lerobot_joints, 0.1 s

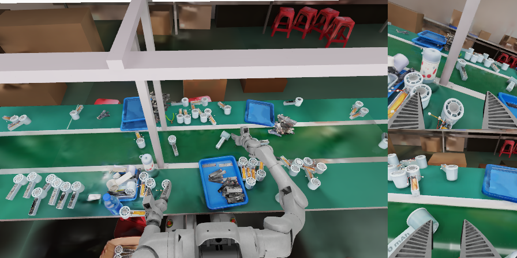R joints -33 -46 -35 -90 71 -45 -26, 764 -262 84, 78 8 -62, 10 -99 1, 54. L joints 142 -16 -9 -167 -18 30 -10, 352 254 148, 93 0 -37, 13 -94 32, 119. Camera -121 78 1242, 63 -2 -78, -2 -100 1
{"right_j1.pos": -33.0, "right_j2.pos": -45.8, "right_j3.pos": -34.6, "right_j4.pos": -90.3, "right_j5.pos": 71.5, "right_j6.pos": -45.4, "right_j7.pos": -26.4, "right_grip.pos": 45, "left_j1.pos": 141.7, "left_j2.pos": -16.3, "left_j3.pos": -8.7, "left_j4.pos": -166.5, "left_j5.pos": -17.7, "left_j6.pos": 30.0, "left_j7.pos": -10.4, "left_grip.pos": 99}

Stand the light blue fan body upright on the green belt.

{"right_j1.pos": -37.8, "right_j2.pos": -36.4, "right_j3.pos": -29.6, "right_j4.pos": -95.9, "right_j5.pos": 73.1, "right_j6.pos": -46.7, "right_j7.pos": -45.0, "right_grip.pos": 46, "left_j1.pos": 141.7, "left_j2.pos": -16.3, "left_j3.pos": -8.7, "left_j4.pos": -166.5, "left_j5.pos": -17.7, "left_j6.pos": 30.0, "left_j7.pos": -10.4, "left_grip.pos": 99}
